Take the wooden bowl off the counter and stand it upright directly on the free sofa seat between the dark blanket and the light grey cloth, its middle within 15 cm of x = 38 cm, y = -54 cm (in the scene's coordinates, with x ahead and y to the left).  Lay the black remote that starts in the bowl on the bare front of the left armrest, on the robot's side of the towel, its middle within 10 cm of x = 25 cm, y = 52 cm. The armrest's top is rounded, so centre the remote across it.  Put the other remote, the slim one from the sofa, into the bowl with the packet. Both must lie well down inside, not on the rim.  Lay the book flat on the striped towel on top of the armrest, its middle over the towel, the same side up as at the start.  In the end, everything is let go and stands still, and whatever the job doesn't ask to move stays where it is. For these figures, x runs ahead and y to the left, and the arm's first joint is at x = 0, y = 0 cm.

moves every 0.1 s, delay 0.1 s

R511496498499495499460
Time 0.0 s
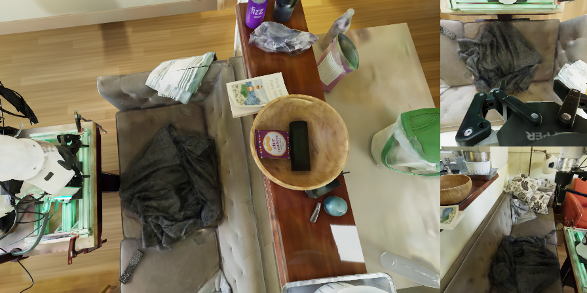C578 R394666275500599511491489599088e274599256

R522493497498489498460
R541486494496480496461
R557481491494473496472
R569477490493468496482
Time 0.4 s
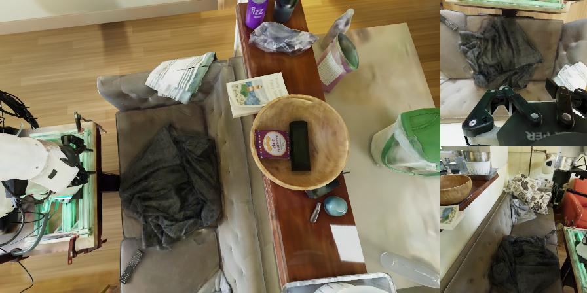C578 R399664274503600509480492598059e278597255

R576476489493465496492
R580476489492464496500
R581476489492464496500
R581475489491464496500
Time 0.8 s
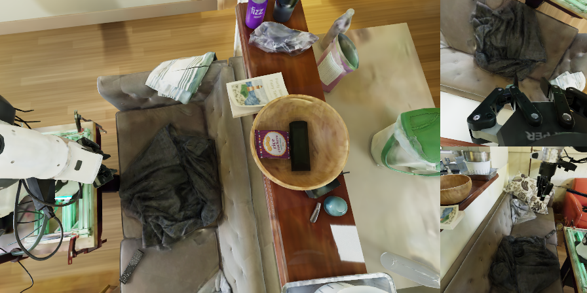C578 R421657271507600503444501583046e296588254

R581474489491463495500
R581474488491463495500
R580474488491463495500
R580474488491464494500
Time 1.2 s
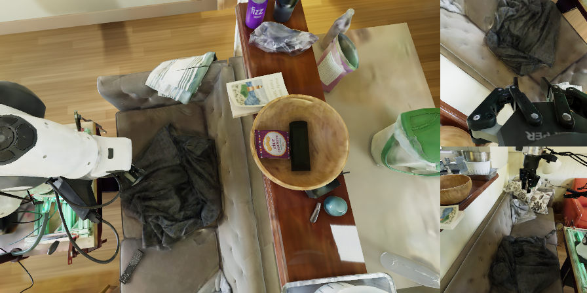C578 R439651268511599500421509561046e312584255

R581473488491464494500
R581474488491463494500
R582474489491463494500
R584477492492463494500
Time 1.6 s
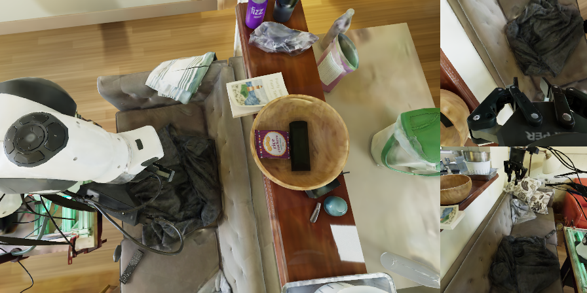C578 R460644264518598497406518528046e328583259

R586479496493464494500
R589483499493464494500
R592487501492463494500
R595492503492464494500
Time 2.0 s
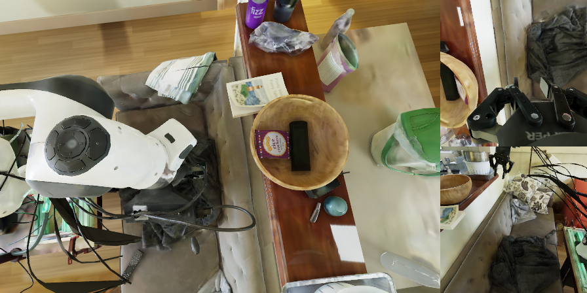C578 R484639262526597498404525486046e348587264

R596496503492465493500
R590501504493468494500
R583503505494471495500
R568503506495477497500
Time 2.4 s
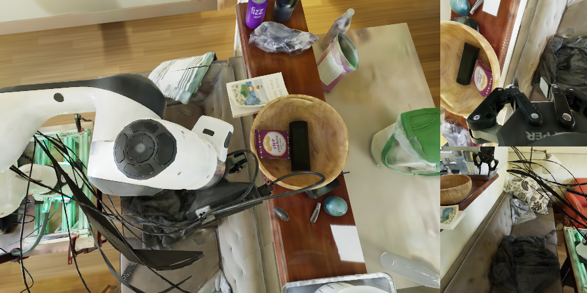C578 R509639263532595500416529455046e368596268

R554502506497481498500
R536499505498488499500
R521496504500492499500
R511495503501495500500
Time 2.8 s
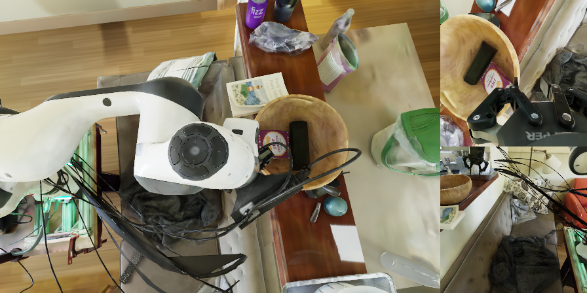C578 R521641264534594501423528443046e381606268

R504494503502496500500
R501494503502497500500
R500496503502498500500
R500498502
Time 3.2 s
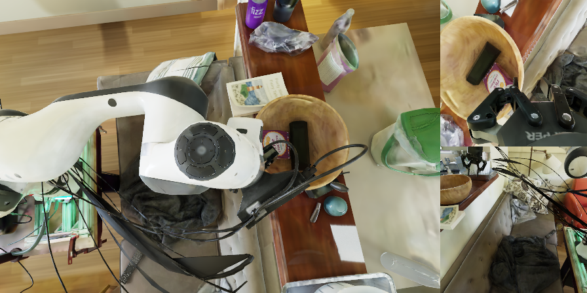C578 R522640264534594501424529442046e383609268

hold
hold
hold
hold
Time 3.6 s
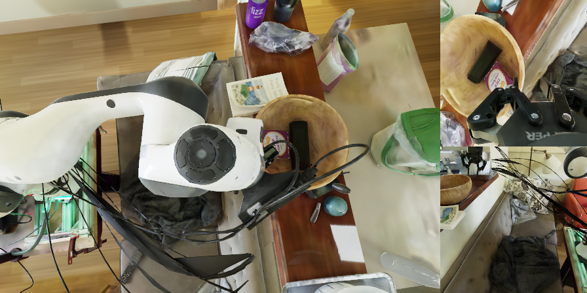C578 R523640265534594503425529441046e384609268

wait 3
R504511501
R510522502
R514532503
R518537503
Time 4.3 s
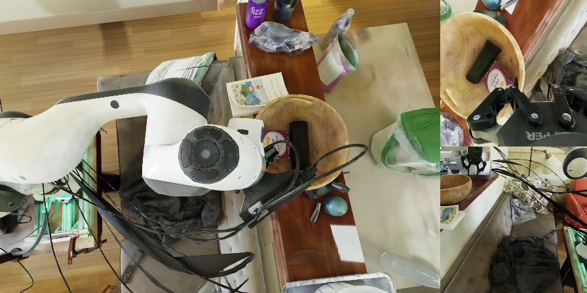C578 R523644265533594503424528441046e385611268

R518534502
R516529501
R512520501
R509513501
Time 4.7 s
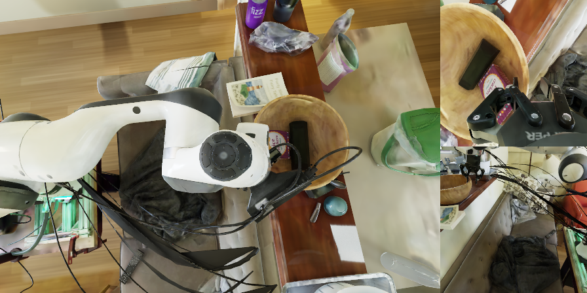C578 R527653266532595503424527441046e388614268

R507507501
R505504500
R505502500501500498460
R504501500500500498460
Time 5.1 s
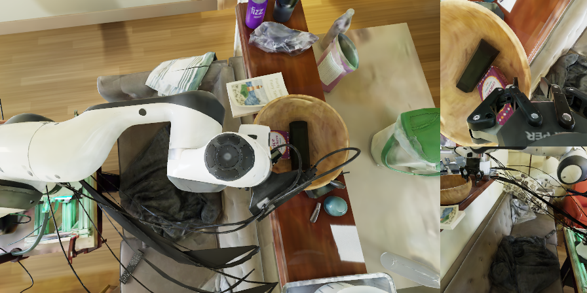C578 R528655266532595503424527441044e389615268

R504501500500500498460
R504501500500500498467
R504501500500500498477
R503501499500500499485
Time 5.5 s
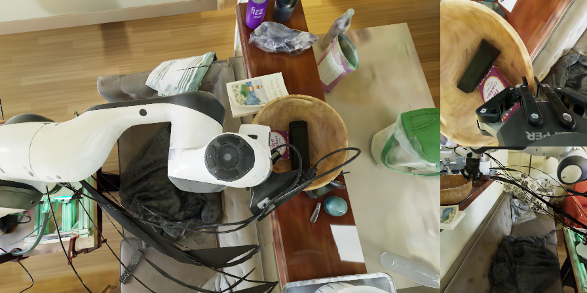C578 R529656266532595503424528441015e389615268

R503499500500500498485
R503499501500500498485
R503499501
R502498501
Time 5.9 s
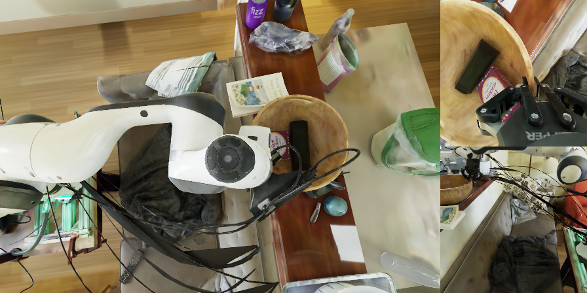C578 R529656266533594503425528441015e389615268

R500497501
R500497502
R499496502
R498496501
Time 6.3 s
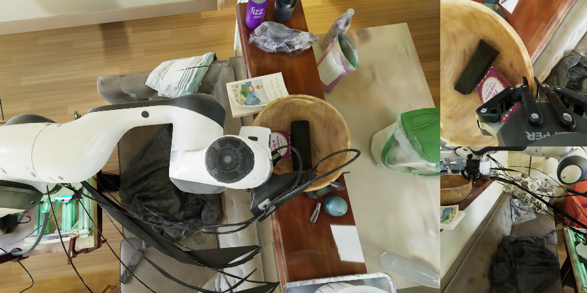C578 R530657266534594503425529441014e389615268

R498496501
R498496501
R498496501
R498496501
R498496501
R498496501
R499496501
R499496500
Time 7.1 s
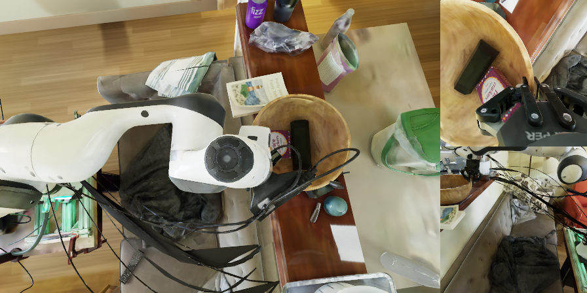C578 R530657266534594503425529441014e389615268

R499496499
R500496498
R500496498
R500497498
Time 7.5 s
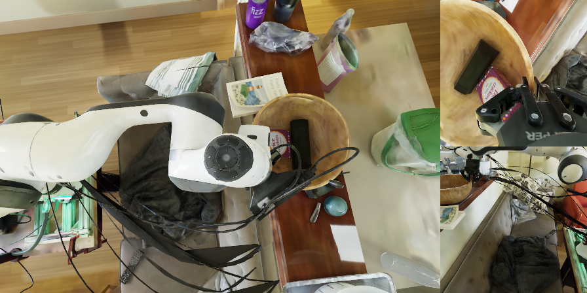C578 R529656267534594503425529440014e388614268

R500498498
hold
hold
hold
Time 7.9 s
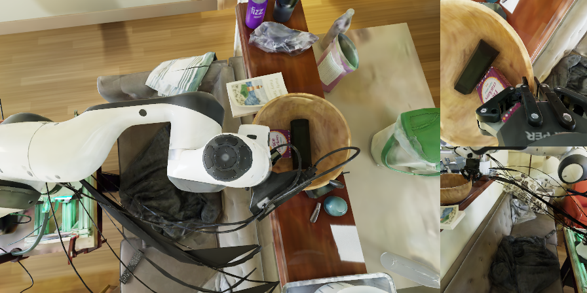C578 R529655266534594503425529440014e388614268

hold
R497485498
R494468496500501501490
R472461492499504503490
R452459489498506504490
R431470486497509506490
R412483486496511508490
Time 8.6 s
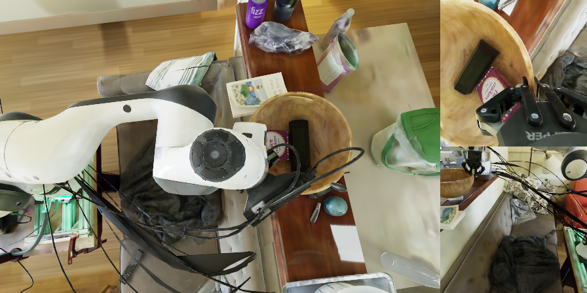C578 R523646263533594500423527442014e383609268

R400497486497514508490
R395507486498516507490
R395516485500519505490
R397521484501522502490
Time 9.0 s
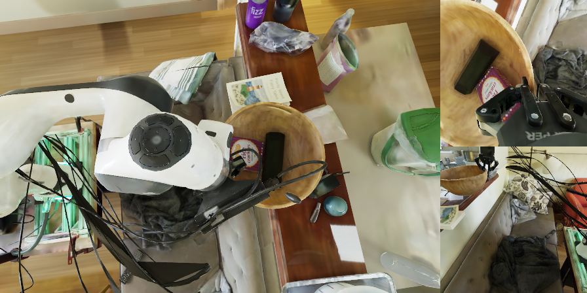C578 R499641258524597491414517452014e363593267

R401525482501524499490
R404525481501525497490
R410530480501526496490
R415534479501527495490
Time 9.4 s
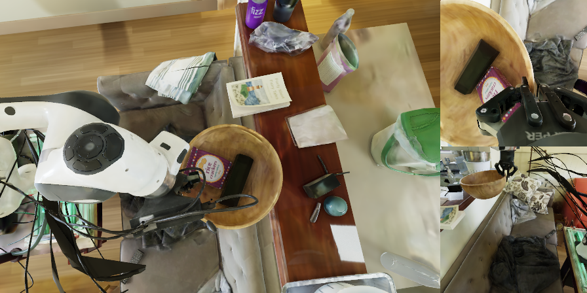C578 R467649251516597484403513478014e336584261

R427544476501528495490
R438552472500529494490
R454561468499529494490
R466567466499528495490
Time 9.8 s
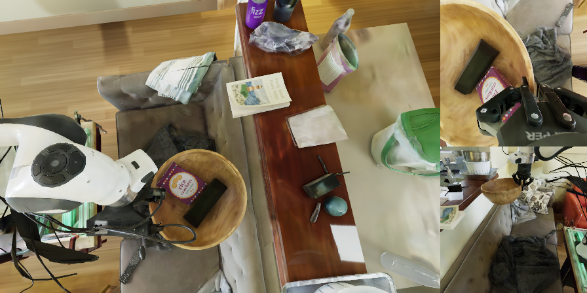C578 R447663245512598482401513503014e321583257

R479571466498527495490
R489573465498526495490
R495574464498526496490
R500575462498526496490
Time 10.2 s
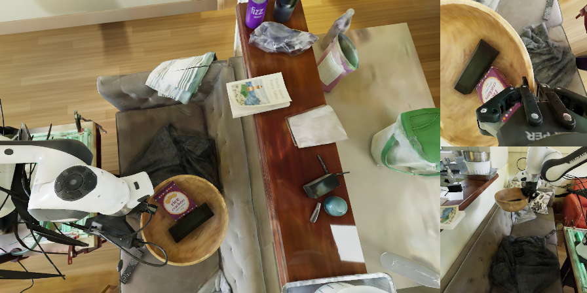C578 R436690236507597479407514533015e321583257

R502576460497526497490
R503577458497525498490
R504578456497525498490
R504578454497525499490
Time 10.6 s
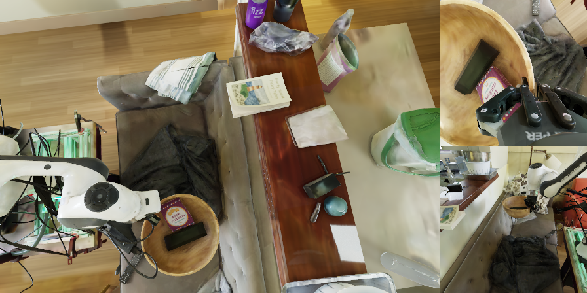C578 R432715228503598478418515555015e335584258

R505579452496526499490
R506580450496526499490
R508580447496526500490
R511581445496526500490
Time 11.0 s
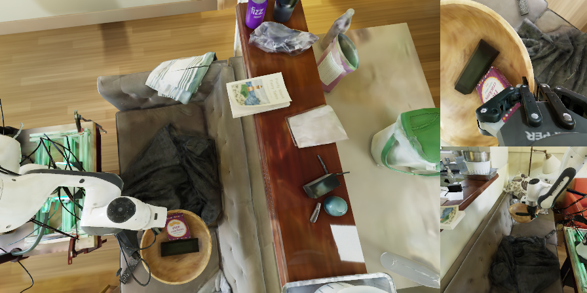C578 R429736219498598478432515572015e354589257

R512582442496526500490
R513583441496527500490
R514584439497527500490
R514585439497527501490
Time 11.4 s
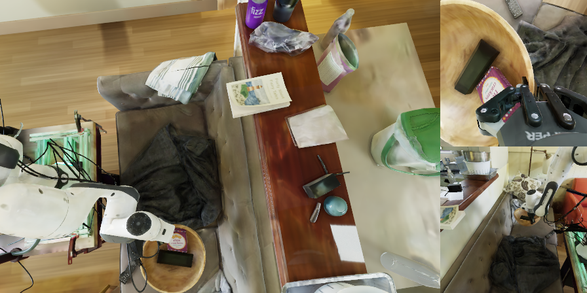C578 R429761205491597478456516589015e377605252

R514582440498526501490
R514580441498525500490
R512575446498522500490
R510571450498520500490
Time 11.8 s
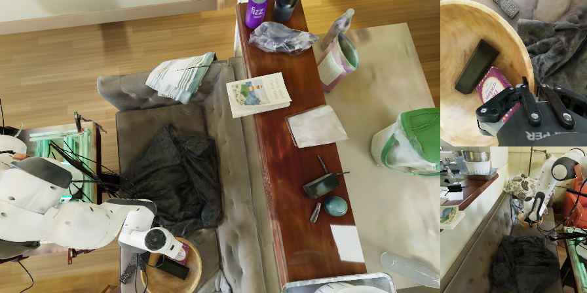C578 R430780193486597481477516596015e390621244

R507566458498516501490
R504562464498513502490
R501556472499509502490
R499551477499506503490
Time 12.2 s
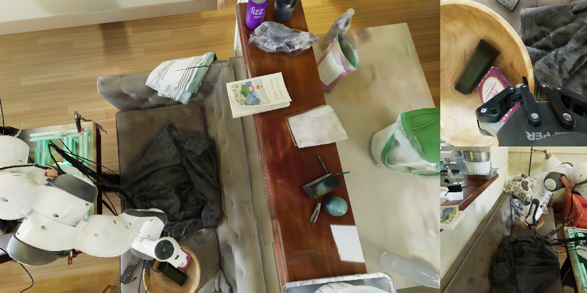C578 R433798183485597482492517598015e396638236

R497543481499504503490
R495537483499503503490
R494528486499503503490
R493521487499502503490
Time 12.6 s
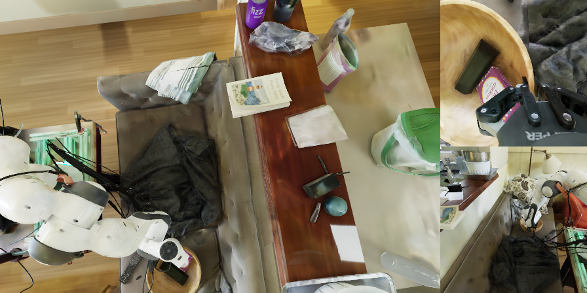C578 R433809180485597483494517598015e398649233

R493514489499502503490
R490512490499502503490
R489512491500502503490
R488512491500501504490
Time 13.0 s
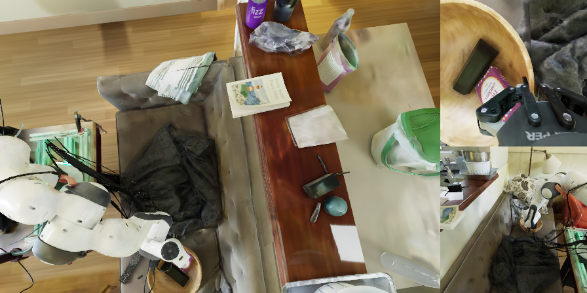C578 R435810179485597482495517598014e398652232

R488512491500501504490
R488512492500501504490
R487511493500501504490
R488509494500501503490
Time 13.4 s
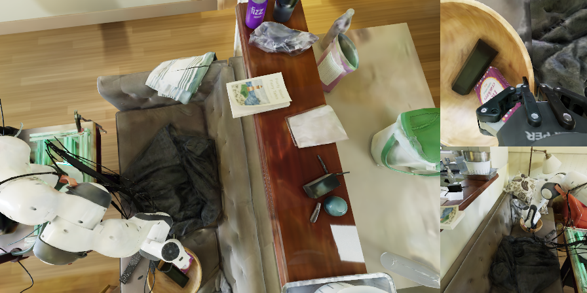C578 R434811179485597482496517598013e398653232

R491506496
R493503498
R496501499
R497500500
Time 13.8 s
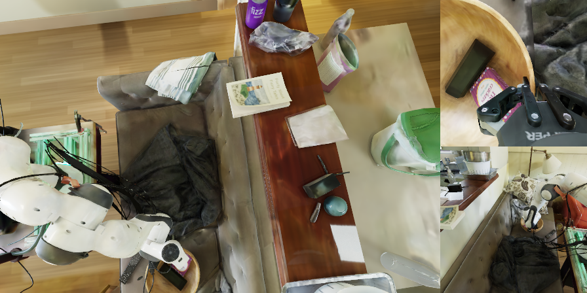C578 R432813177483597482496517598011e398655231

R498499501
R499499501
R499499501
R499499501
R499499502
R499499502
R499499502
R499499502
R499499502
R499499502500500501533
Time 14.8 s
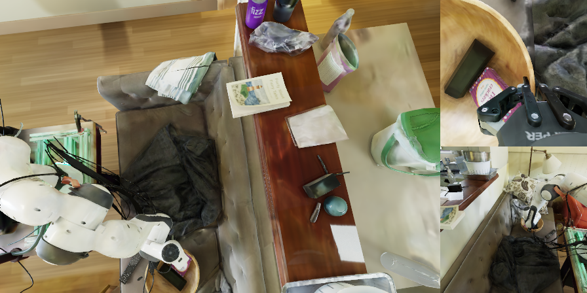C578 R432814177482597482496517598011e398655231

R499499502500500501533
R500499502500500500532
R502499504500500500522
R503500505500500499513
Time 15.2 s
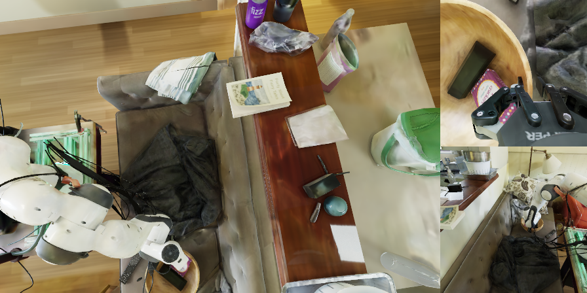C578 R431813176481597482496518598040e398655232

R502500505
R501500503
hold
hold
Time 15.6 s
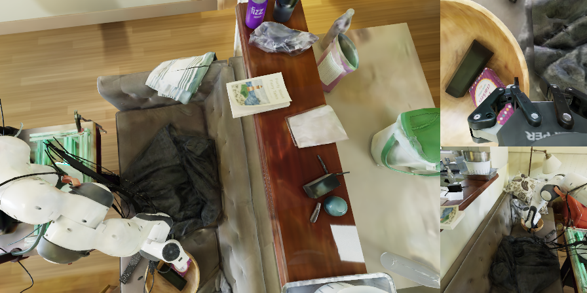C578 R432813177481597482496517598044e398655232

hold
hold
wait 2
R504483502
R507467506
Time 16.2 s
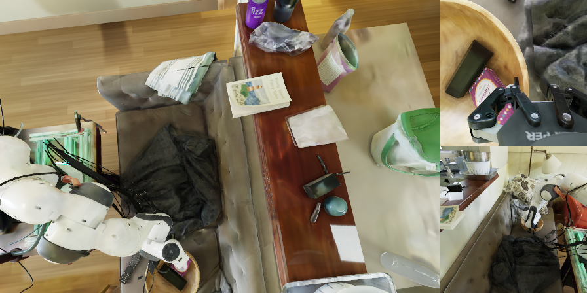C578 R432813177482597482496518598044e398654232

R508451502501503499529
R508441498502506498529
R500456477504516496527
R492476458506524494517
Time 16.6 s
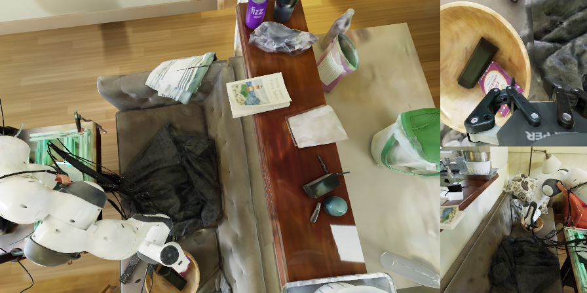C578 R436802176485597482501518598061e396646232

R487496443507529492507
R486510435508531491500
R492516436508529491500
R499519441508528491500
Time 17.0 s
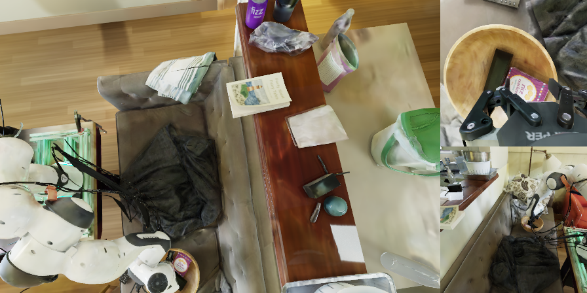C578 R431796160490599490530512595073e390642221

R505520451507523492500
R508520459506520493500
R509519470505515494500
R509517477504512496500
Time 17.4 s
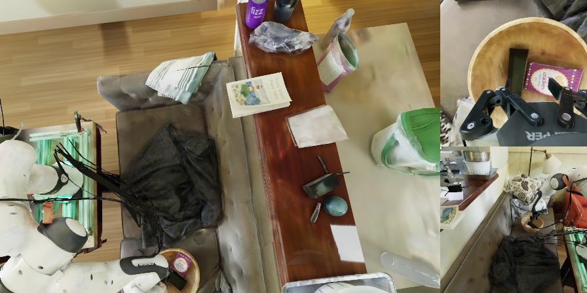C578 R428798145497600497553504585072e383647210

R508515486503508497500
R508512492503504499500
R507511497503502500500
R507510499
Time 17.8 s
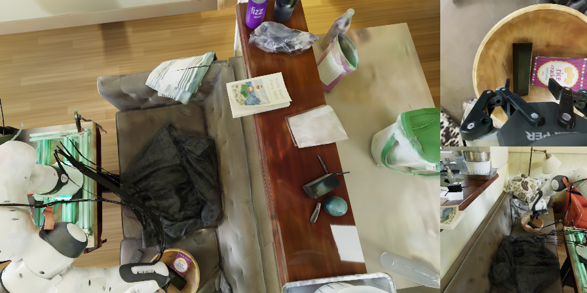C578 R429799140500600498559502580072e381651207

R505509499
R504509499
R504508497
R504505497
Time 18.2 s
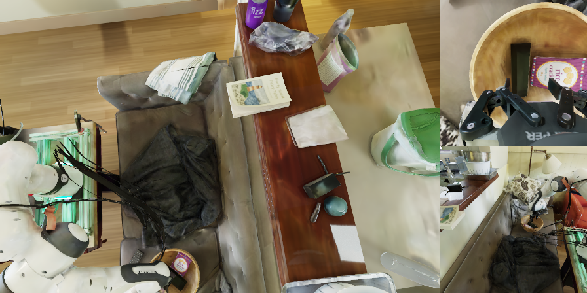C578 R429801141499600500560501580072e381653207

R503502497
R502500498
hold
R500498500
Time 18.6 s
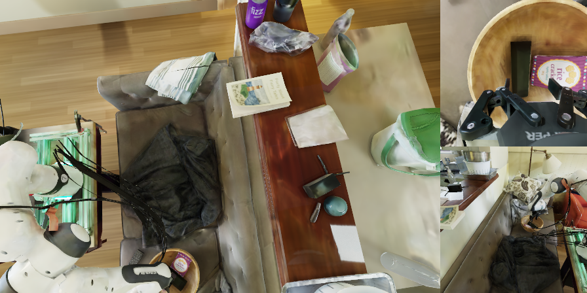C578 R430802140499600500560500580072e381655206

R499498501
R499499501
R499499502
R499499501
R499499501
R498499501
R498499501
R498515499
R497531496
R497544494
R500553491
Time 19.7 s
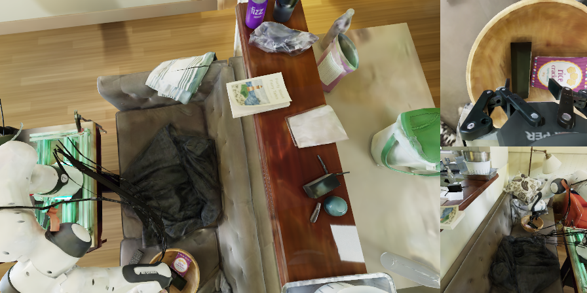C578 R429806140499600501560500580072e381659206

R502553491
R505549491
R507540491
R508532492
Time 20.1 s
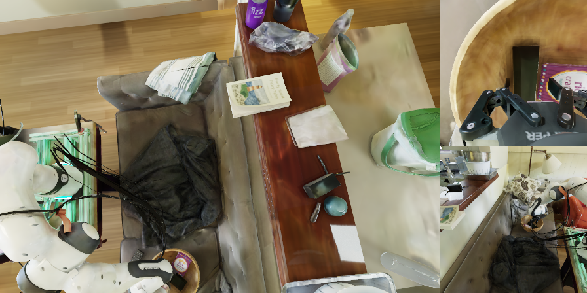C578 R428819140498600501560500580072e380670205

R508522492
R507516493
R506510494
R505509497
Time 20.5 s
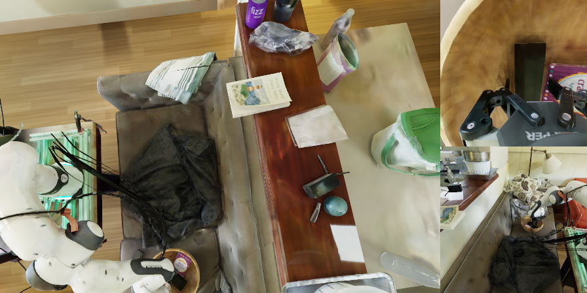C578 R429824138499600501560500580072e379678205

R504508499
R504507500
R503507500499499499460
R503507500499499499460
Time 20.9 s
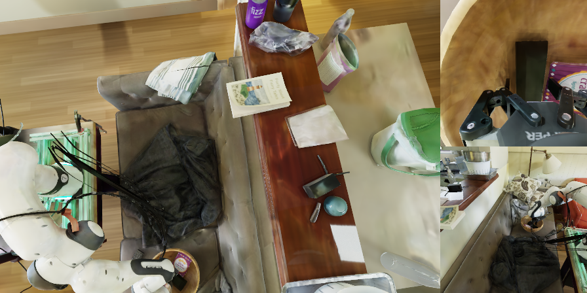C578 R429825138499600501560500580071e379679205

R503506501499499500460
R502505500499500500460
R500501500499500500460
R500501500499500500460
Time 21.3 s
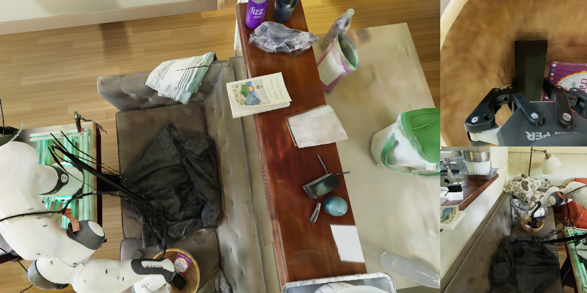C578 R429825138500600501560500580054e379679205

R500501500499500500460
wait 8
R500484501
R501467502
R501444504
R499423507
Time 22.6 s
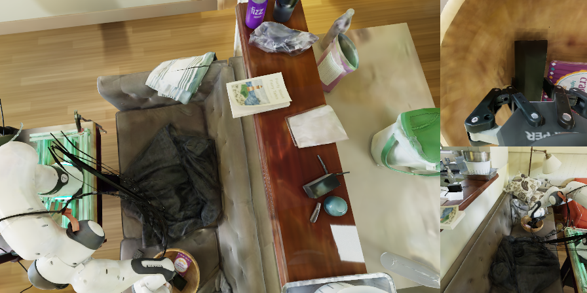C578 R431823138501600499560500580054e379675205

R496406512
R493398518502499502490
R489410545503498502490
R487425570503496502490
